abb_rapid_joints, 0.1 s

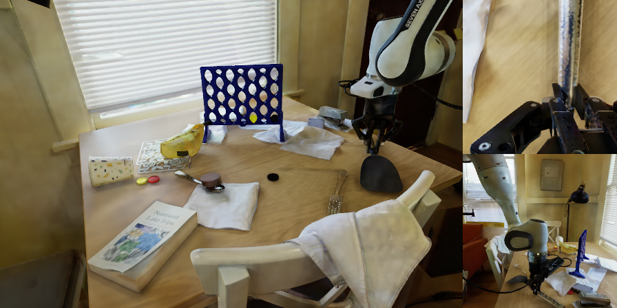R joints -9 18 -2 -145 3 163 -132, 442 -86 25, 0 1 -100, -87 -50 0, 19. Camera 161 717 451, 65 -59 -48, -70 -71 -7
MoveAbsJ [-9.0,18.2,-1.7,-145.2,2.8,163.5,-132.2], vmax, fine, tool0;
g_MoveTo 19.3;

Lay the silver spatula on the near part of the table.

MoveAbsJ [-8.9,18.3,-2.1,-144.9,1.9,163.4,-132.3], vmax, fine, tool0;
g_MoveTo 0.0;
